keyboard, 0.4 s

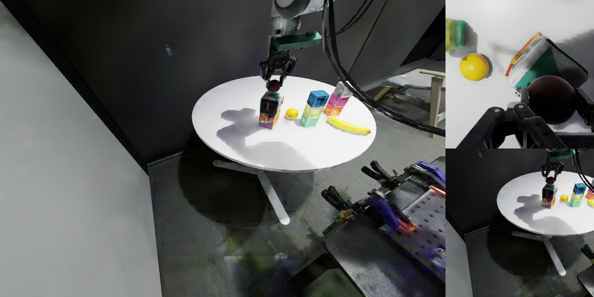R 199 255 608, 2 100 0, -99 2 -17, 54. Camera 455, -6 71 70, 100 8 0

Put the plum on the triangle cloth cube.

> x40
